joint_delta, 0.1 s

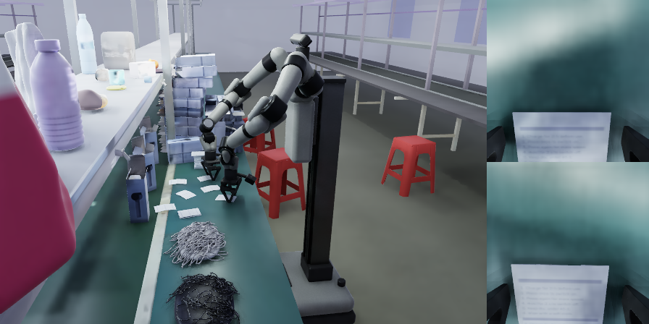R joints -46 30 -72 -76 -79 -51 -38, 433 -115 12, 1 0 -100, -28 96 0, 73. L joints -49 42 -83 -92 -80 -44 -36, 358 139 12, -1 0 -100, 37 93 0, 73. Torso joints 640. Base. Camera 516 1665 733, -13 -93 -34, -99 14 0

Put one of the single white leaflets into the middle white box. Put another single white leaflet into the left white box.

R501500500501498499500491 L503498500500495507499491 B500500502
